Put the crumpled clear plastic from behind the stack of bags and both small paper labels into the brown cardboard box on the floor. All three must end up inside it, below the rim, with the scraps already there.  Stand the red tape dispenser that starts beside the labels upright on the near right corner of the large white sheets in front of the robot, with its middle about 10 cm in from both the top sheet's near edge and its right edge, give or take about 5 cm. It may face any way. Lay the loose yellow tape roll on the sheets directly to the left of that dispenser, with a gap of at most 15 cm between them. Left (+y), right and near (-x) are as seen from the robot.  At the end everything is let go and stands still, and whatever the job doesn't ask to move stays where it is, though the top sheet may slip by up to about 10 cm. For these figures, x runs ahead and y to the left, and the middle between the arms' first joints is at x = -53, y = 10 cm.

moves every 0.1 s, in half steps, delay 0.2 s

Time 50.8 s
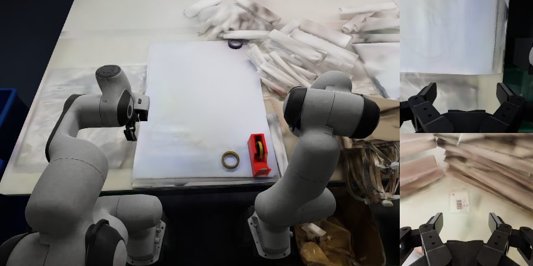C560 R639756424545586525550500413066e584623339 L435701370498600500503500400085e440615252

R522542532505498496500
R519536527
R518530523
R516526517
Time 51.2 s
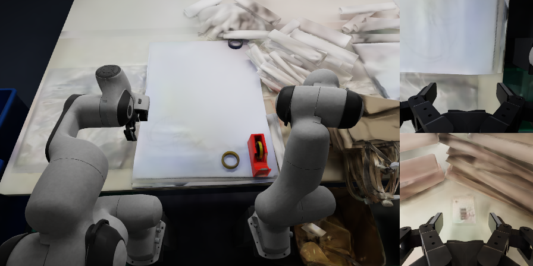C560 R643763429546585526550499414066e583630348 L435701370498600500503500400085e440615252

R513522516
R510518513
R510516513
R509516512
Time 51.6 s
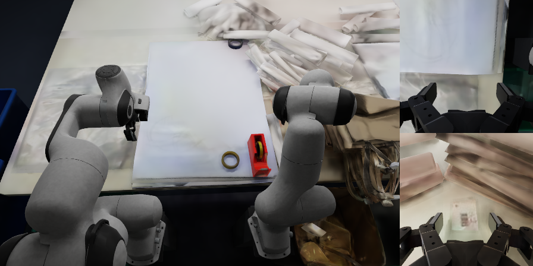C560 R645767430547584526550499414066e583634352 L435701370498600500503500400085e440615252

R509514512
R507510508
R505504507
R502500506
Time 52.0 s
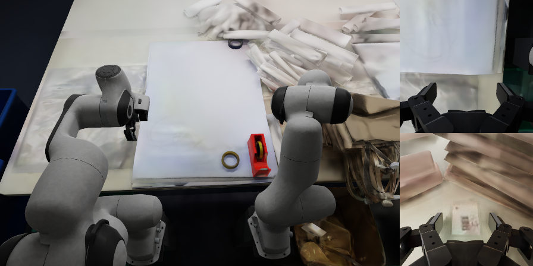C560 R646770431547584526550499414066e583636354 L435701370498600500503500400085e440615252

R501498504
R501498504
hold
hold
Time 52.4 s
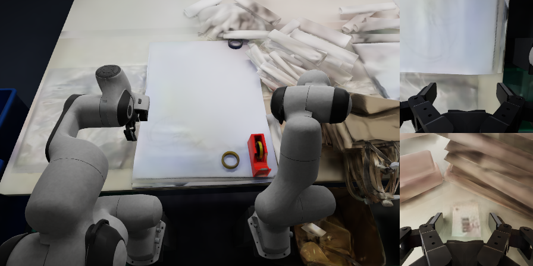C560 R646770432547584527551499414066e583637355 L435701370498600500503500400085e440615252

R501498502500500500460
R498500501500500500460
R498500501500500500460
R497500499500500500460
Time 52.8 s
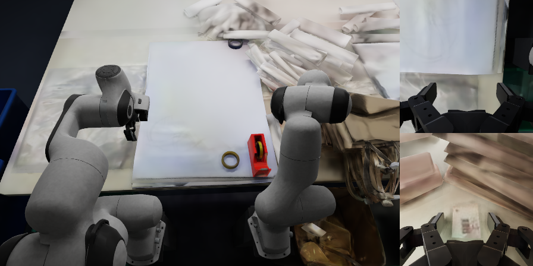C560 R647770432547584528551500414054e583637355 L435701370498600500503500400085e440615252

R497500499500500500460
R497500499500500500462
R497500499500500500462
R497500499500500500462
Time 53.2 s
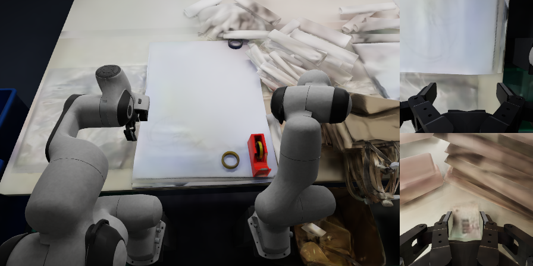C560 R647770432547584528551500414038e583637355 L435701370498600500503500400085e440615252

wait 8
R491482493
R480464487
R462432470
R447400452
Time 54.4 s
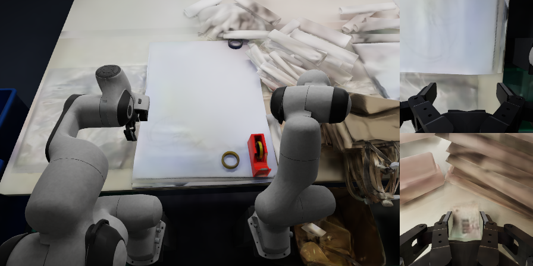C560 R646769432547584528551500414038e582635354 L435701370498600500503500400085e440615252

R446390425495508509490
R447392400488516520490
R455414382485520527490
R461432371482518531490
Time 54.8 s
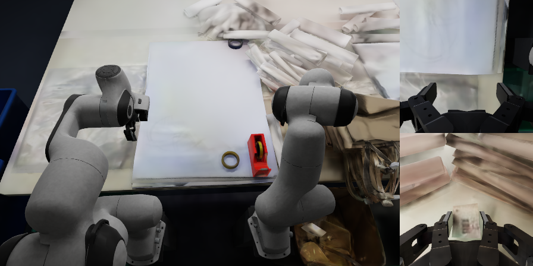C560 R640759428546585527548502412038e582627345 L435701370498600500503500400085e440615252

R468444371484516530490
R470454370484516530490
R469458373484516530490
R468460377484514530490
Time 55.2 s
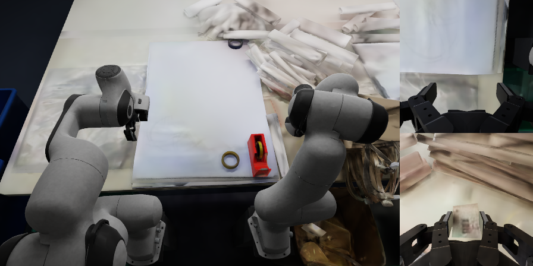C560 R637752414536592517537503407038e586617329 L435701370498600500503500400085e440615252

R469462379485516532490
R469464379485516534490
R469466385487514533490
R467468384487516533490
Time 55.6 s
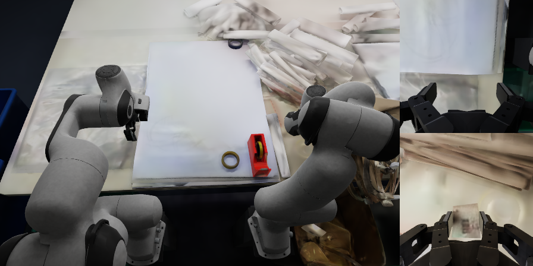C560 R636749399524597507526500404038e588612317 L435701370498600500503500400085e440615252

R469472383488516535490
R470474393490514534490
R472478393491516536490
R472480391489518537490
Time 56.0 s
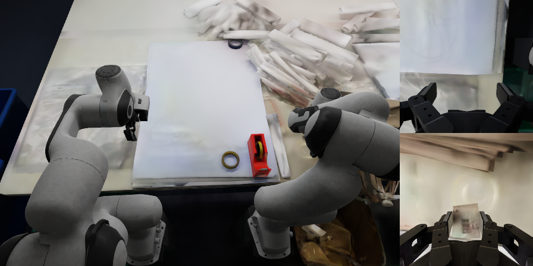C560 R634747384511599498516497401038e588610307 L435701370498600500503500400085e440615252

R473482405492514533490
R473486405493514531490
R472488403493516531490
R473490410493516526490
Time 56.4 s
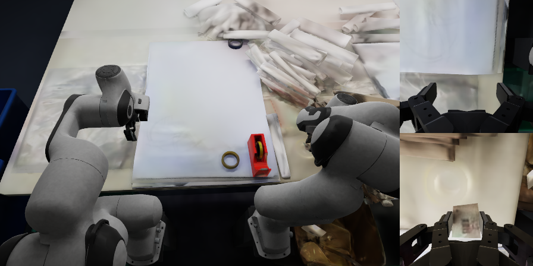C560 R634746371497600492506492400038e589609299 L435701370498600500503500400085e440615252

R476494406495516519490
R477498406496518512490
R479502403497518508490
R483508397495520504490
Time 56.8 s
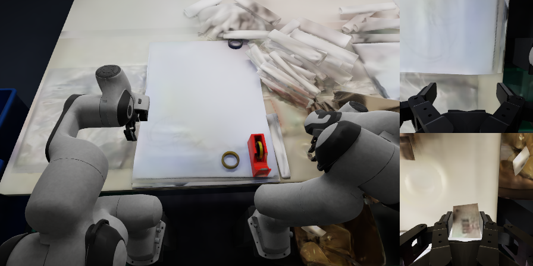C560 R634748359488599487496487401038e589609294 L435701370498600500503500400085e440615252

R485514396494522502490
R487516402494522502490
R491524407496524500490
R496530413496524500490
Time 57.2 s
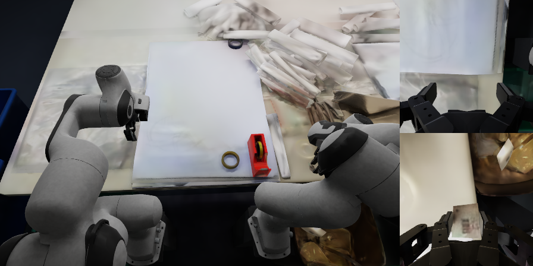C560 R634751344486598483485481403038e588608289 L435701370498600500503500400085e440615252

R498536419497524497490
R501544422497524497490
R503554421495524498490
R504560423493522499490
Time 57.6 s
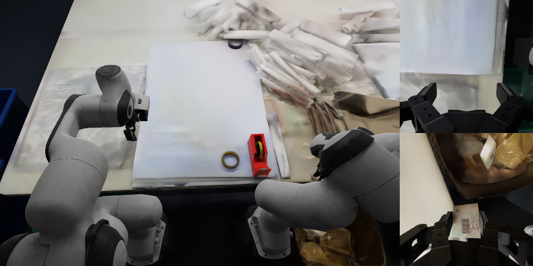C560 R635756332486597482472479406038e588609288 L435701370498600500503500400085e440615252

R503570428490520497490
R504576429490520497490
R506578433490518497490
R504584434492512501490
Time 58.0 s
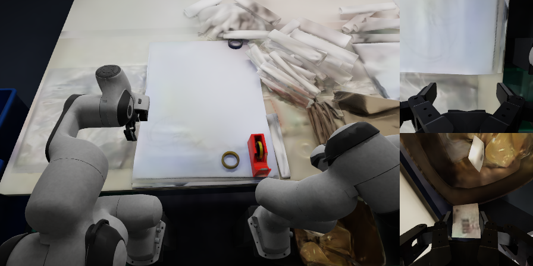C560 R637765322485597481461477411038e593609295 L435701370498600500503500400085e440615252

R503588438494506502490
R504588440
R503594443
R502598445497496503490
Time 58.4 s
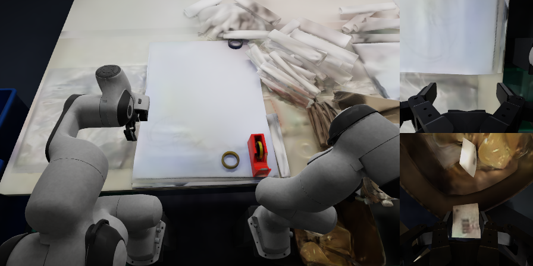C560 R638776314485597480454475415038e602614309 L435701370498600500503500400085e440615252

R502596452497496503490
R504600455500496504490
R504602462500496504490
R504602466500496506490
